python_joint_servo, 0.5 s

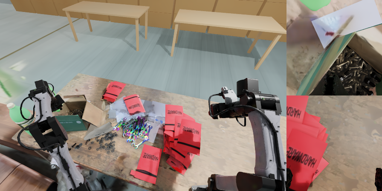R joints -13 76 99 -84 -7 -12, 274 -347 323, 50 2 -87, 1 -100 -1, 94. L joints 29 133 133 -65 5 -14, 486 566 162, 41 13 -90, 62 -76 17, 7. Camera -123 46 867, 70 -3 -71, -5 -100 0
right.servo_j([-0.222, 1.326, 1.728, -1.466, -0.126, -0.205])
right.gripper.move(0.094)
left.servo_j([0.508, 2.316, 2.318, -1.126, 0.091, -0.238])
left.gripper.move(0.007)

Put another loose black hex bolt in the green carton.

left.servo_j([0.384, 2.362, 2.342, -1.096, -0.077, -0.676])
left.gripper.move(0.000)
